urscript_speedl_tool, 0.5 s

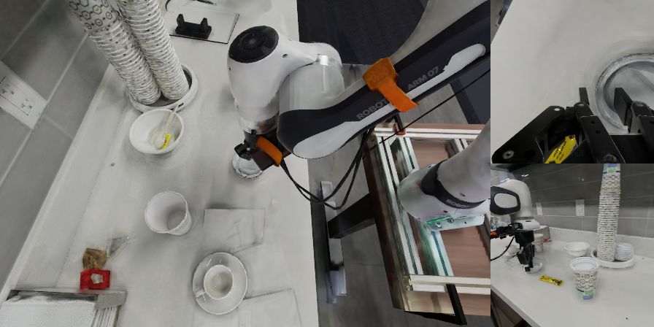R 42 544 304, 9 99 5, -85 10 -52, 32. Camera 584, -1 89 45, 100 1 0

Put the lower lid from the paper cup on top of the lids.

speedl(in_tool([-0.069, -0.056, -0.099, -0.04, 0.00, 0.54]), a=5)
rq_move(163)
